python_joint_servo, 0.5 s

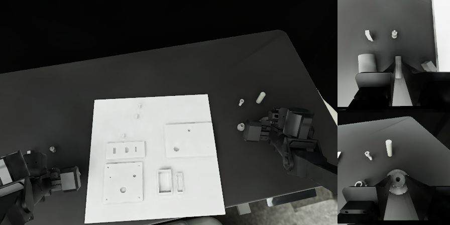R joints -17 104 43 17 0 0, 409 -374 26, 69 -21 -69, -29 -96 0, 29. L joints 9 102 51 -10 6 12, 392 296 20, 50 -3 -86, -7 -100 -1, 11. Camera 154 7 758, 44 -10 -89, -21 -98 0
right.servo_j([-0.295, 1.808, 0.746, 0.303, -0.001, 0.005])
right.gripper.move(0.029)
left.servo_j([0.159, 1.776, 0.896, -0.172, 0.106, 0.203])
left.gripper.move(0.011)

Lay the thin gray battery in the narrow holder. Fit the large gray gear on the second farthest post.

right.servo_j([-0.296, 1.807, 0.744, 0.305, -0.001, 0.005])
right.gripper.move(0.022)
left.servo_j([0.100, 1.695, 0.921, -0.285, 0.081, 0.157])
left.gripper.move(0.000)
